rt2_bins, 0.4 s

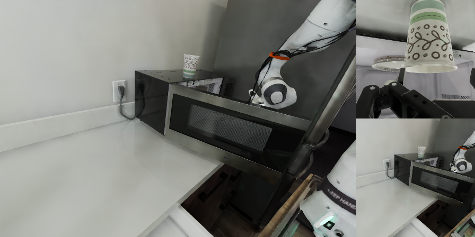R 530 -91 125, 71 45 -55, -53 84 0, 88. Camera 61 602 449, 70 -58 -42, -59 -80 12

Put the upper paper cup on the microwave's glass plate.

0 144 138 108 136 116 128 0
